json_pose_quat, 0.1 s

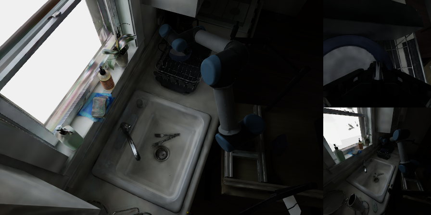R 359 -559 122, -52 -16 -84, -78 49 39, 8. Camera 450 453 1249, 5 -45 -89, -100 -6 -2
{"arm": {"position": [0.359, -0.559, 0.122], "rotation": [0.275, 0.501, -0.818, -0.071], "gripper": 0.008}}

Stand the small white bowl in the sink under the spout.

{"arm": {"position": [0.364, -0.558, 0.146], "rotation": [0.286, 0.484, -0.827, -0.008], "gripper": 0.000}}
